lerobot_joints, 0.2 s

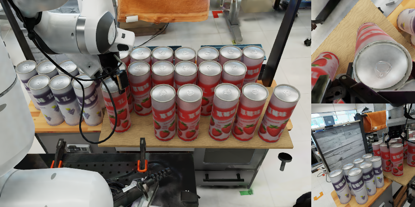R joints 6 15 -7 -134 2 151 42, 520 -10 259, 1 0 -100, 70 72 1, 88. Camera -131 -209 908, 66 6 -75, 5 -100 -4
{"j1.pos": 5.6, "j2.pos": 14.9, "j3.pos": -6.5, "j4.pos": -134.3, "j5.pos": 2.1, "j6.pos": 150.7, "j7.pos": 41.7, "grip.pos": 99}

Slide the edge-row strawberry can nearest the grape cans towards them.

{"j1.pos": 5.3, "j2.pos": 13.6, "j3.pos": -6.5, "j4.pos": -135.0, "j5.pos": 2.5, "j6.pos": 149.2, "j7.pos": 41.1, "grip.pos": 100}
